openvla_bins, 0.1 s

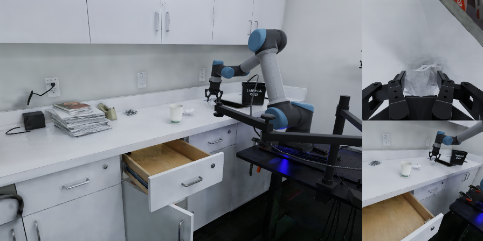R 236 -144 1849, -9 92 39, 99 14 -10, 50. Camera 457, 1 -95 -30

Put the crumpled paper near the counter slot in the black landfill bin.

128 129 128 128 127 128 29
